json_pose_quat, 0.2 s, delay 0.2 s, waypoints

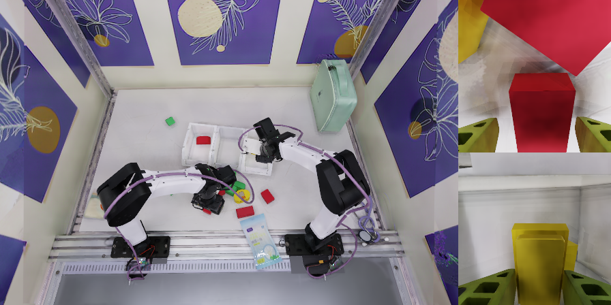R 353 -145 59, 43 10 -90, 89 -19 41, 31. L 141 71 18, -2 3 -100, -43 -90 -2, 54. Camera -164 -11 946, 50 0 -86, -1 -100 -1
{"right": {"position": [0.353, -0.145, 0.059], "rotation": [0.103, 0.745, 0.628, 0.201], "gripper": 0.031}, "left": {"position": [0.141, 0.071, 0.018], "rotation": [0.013, -0.975, 0.220, 0.014], "gripper": 0.054}}

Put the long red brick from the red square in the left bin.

{"right": {"position": [0.336, -0.145, 0.076], "rotation": [0.091, 0.743, 0.635, 0.193], "gripper": 0.040}, "left": {"position": [0.145, 0.066, 0.022], "rotation": [0.005, -0.977, 0.215, 0.007], "gripper": 0.018}}
